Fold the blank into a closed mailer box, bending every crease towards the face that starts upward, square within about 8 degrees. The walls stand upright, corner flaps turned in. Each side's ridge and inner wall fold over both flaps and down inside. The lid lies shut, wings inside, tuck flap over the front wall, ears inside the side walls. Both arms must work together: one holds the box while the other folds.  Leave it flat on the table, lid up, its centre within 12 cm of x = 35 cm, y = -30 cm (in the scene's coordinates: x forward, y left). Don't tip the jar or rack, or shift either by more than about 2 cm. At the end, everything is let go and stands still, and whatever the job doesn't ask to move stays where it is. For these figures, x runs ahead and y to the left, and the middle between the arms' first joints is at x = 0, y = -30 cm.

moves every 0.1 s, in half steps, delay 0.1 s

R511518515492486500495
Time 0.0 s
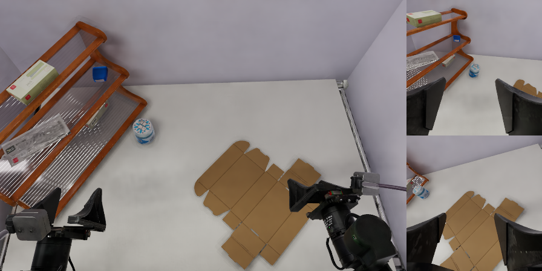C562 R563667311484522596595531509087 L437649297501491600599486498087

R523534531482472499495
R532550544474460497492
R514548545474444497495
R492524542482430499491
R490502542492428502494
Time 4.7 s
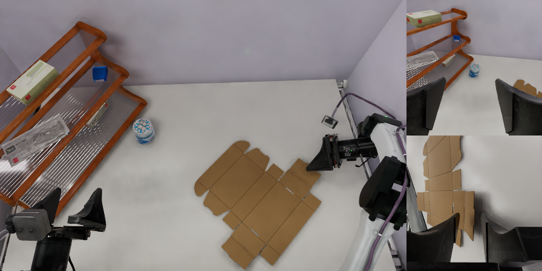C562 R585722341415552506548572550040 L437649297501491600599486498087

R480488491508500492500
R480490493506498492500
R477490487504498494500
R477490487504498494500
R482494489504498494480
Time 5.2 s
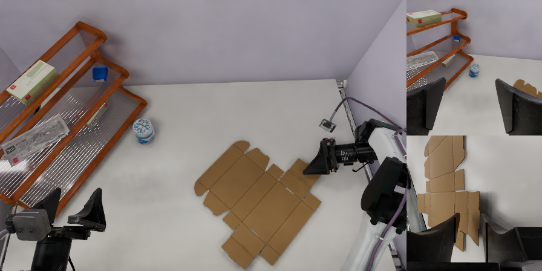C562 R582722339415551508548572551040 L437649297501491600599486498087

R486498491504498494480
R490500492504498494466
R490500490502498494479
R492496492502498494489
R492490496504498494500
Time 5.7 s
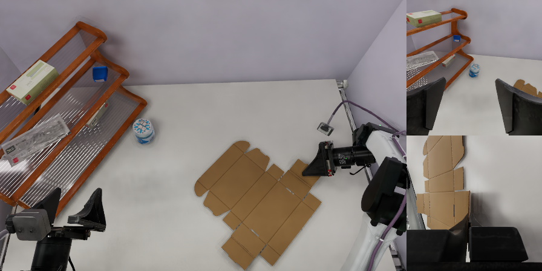C562 R581724337415551508548572551001 L437649297501491600599486498087

R492488496502498494500
R492488496504498494500
R492488496502498494499
R492488496502498494499
R494488498502498494499
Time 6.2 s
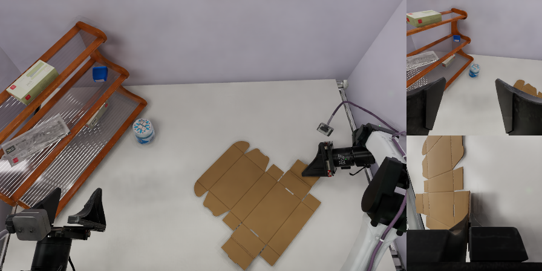C562 R581724337415551508548571551001 L437649297501491600599486498087

R496490498
hold
R502504496
R504508496
R502506496
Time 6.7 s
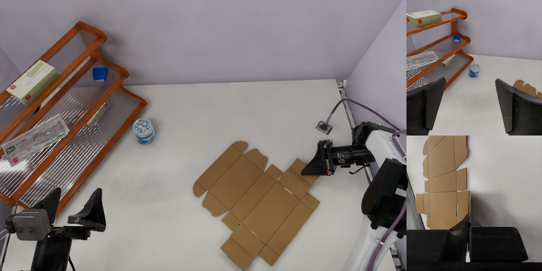C562 R580722337416553509549569553001 L437649297501491600599486498087

R502506496
R502504498
R502504498
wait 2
R482502489502514494499
R463500478505526488499
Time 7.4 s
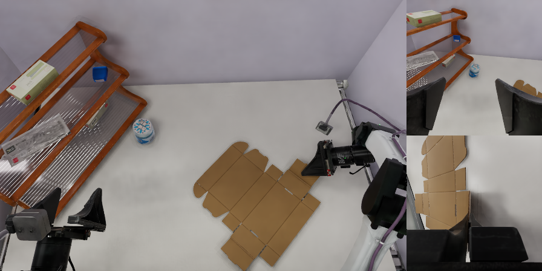C562 R580723337416554509550569552001 L437649297501491600599486498087

R447494472509538480499
R444482497521542473499
R447484518527544471499
R453490526527548473499
R457494526525552475499
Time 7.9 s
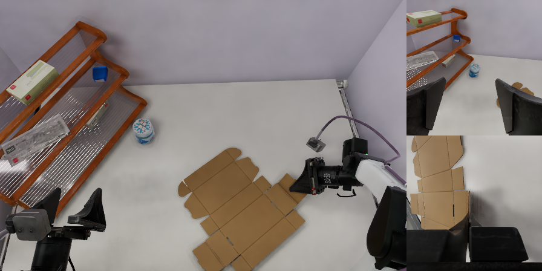C562 R568722323426563523566563541001 L437649297501491600599486498087

R457494524523552475499
R459488526523552477499
R466484533525548479499
R474484535523544483499
R490484540519534489499
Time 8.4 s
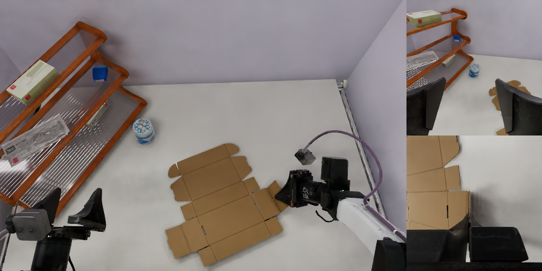C562 R558722318443571541582549529001 L437649297501491600599486498087

R494484538518530491499
R495486532516526493499
R489488524516522493499
R487484521516518493499
R489484524516518495499
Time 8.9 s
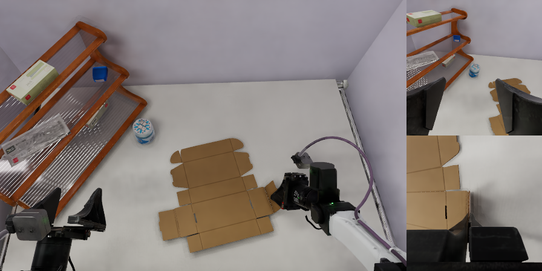C562 R555722318456574551589542517001 L437649297501491600599486498087

R489484524516518495499
R489484522516518495499
R491484526516514497499
R497484528514510499499
R499484530514508501499
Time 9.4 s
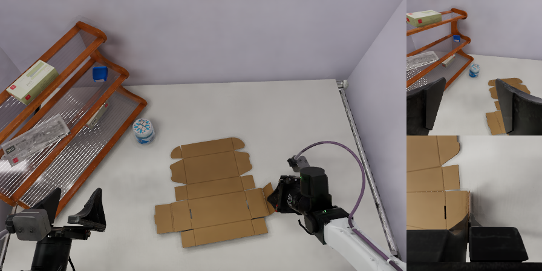C562 R552722317463575555592537512001 L437649297501491600599486498087

R499484528514506501499
R499484528514504501499
R499484528514504501499
R497484524514502501499
R497488520510500500499
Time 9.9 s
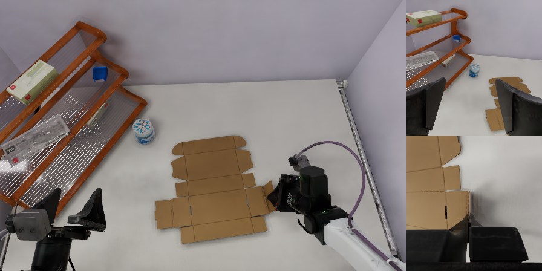C562 R553722318464573558592537510001 L437649297501491600599486498087

R497492512506500502499
R498496506
hold
hold
hold
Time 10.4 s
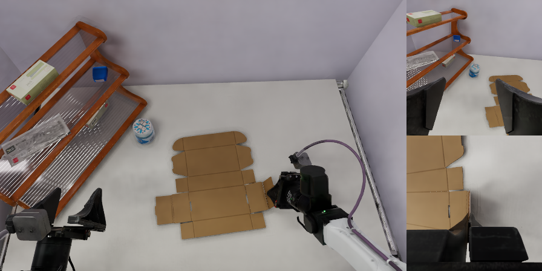C562 R552720320464571561592537511001 L437649297501491600599486498087

hold
R502496494512500501499
R502490490526500503499
R503484486540500504499
R500472490548500506499
R498464500554500506499
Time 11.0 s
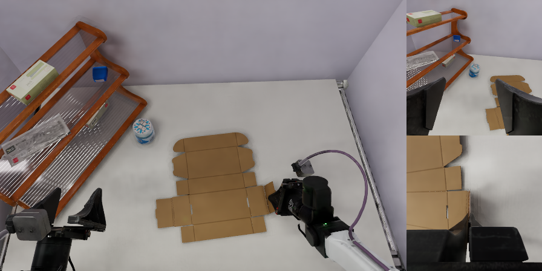C562 R553721317464565567592537514001 L437649297501491600599486498087

R496460504558498507499
R496458504558498507499
R496456504560498507499
R495454512548498504499
R495458516536498502499
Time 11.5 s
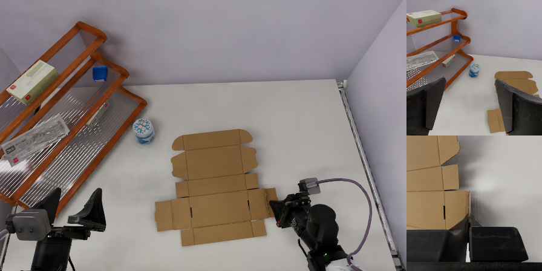C562 R553720313462545580590536523001 L437649297501491600599486498087

R495466522510498498499
R497482518488498495499
R497498514470498493499
R497504514460498492499
R502522504450500490499
